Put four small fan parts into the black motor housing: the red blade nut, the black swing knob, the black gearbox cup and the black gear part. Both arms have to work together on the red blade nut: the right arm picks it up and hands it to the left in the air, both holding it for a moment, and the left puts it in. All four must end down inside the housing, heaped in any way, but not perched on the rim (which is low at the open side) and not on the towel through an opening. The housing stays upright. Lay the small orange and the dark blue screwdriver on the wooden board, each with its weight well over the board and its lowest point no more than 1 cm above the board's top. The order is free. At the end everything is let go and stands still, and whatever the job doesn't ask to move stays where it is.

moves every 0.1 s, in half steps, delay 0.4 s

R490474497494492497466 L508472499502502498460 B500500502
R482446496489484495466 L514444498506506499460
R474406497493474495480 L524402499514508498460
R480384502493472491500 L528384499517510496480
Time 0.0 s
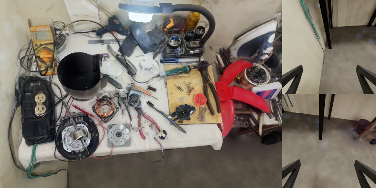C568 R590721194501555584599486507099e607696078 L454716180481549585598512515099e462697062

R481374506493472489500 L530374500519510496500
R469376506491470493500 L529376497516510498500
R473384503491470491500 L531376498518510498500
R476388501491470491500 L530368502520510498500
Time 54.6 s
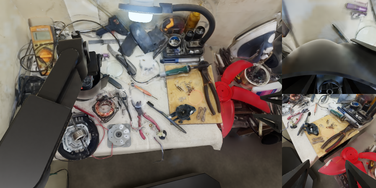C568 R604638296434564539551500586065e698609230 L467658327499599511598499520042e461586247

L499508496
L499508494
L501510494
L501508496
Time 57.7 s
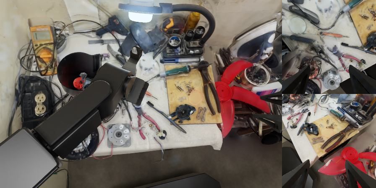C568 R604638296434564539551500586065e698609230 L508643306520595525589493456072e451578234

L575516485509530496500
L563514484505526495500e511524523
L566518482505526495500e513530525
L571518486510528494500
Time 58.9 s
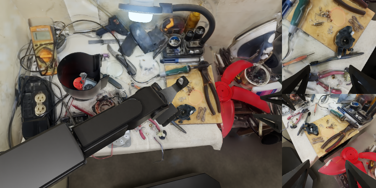C568 R604638296434564539551500586065e698609230 L538653299541588526557499418072e456588243

L532506495502510498500e513520515
L530504497503508497500
L525502498502508498500
L526502496500508498500
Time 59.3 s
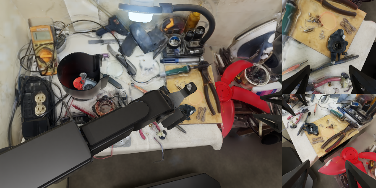C568 R604638296434564539551500586065e698609230 L543654297543587525551500414072e458590246

L528504496500508498500
L523502499502508498500
L518500500
L512500503
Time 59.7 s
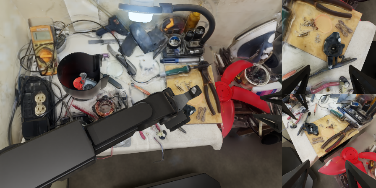C568 R604638296434564539551500586065e698609230 L546656296545586524547500411072e459592247

L510498502
L510498502
L510498502
L508498502
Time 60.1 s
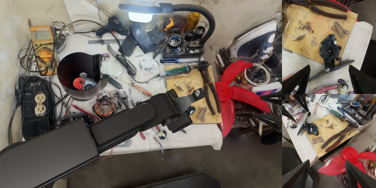C568 R604638296434564539551500586065e698609230 L548656295546586523544501410072e460593248

L503498505
L501498504
hold
hold
hold
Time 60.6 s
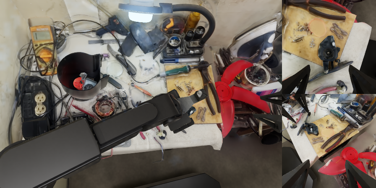C568 R604638296434564539551500586065e698609230 L549656295547585523543501410072e461593249

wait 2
L511524507
L522550511
L526566510
L519564506
L508550508
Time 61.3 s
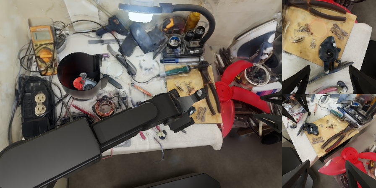C568 R604638296434564539551500586065e698609230 L550656296547585523543501410072e462594250

L504538507
L501524504e503522505
L498514501e500516502
L498506500
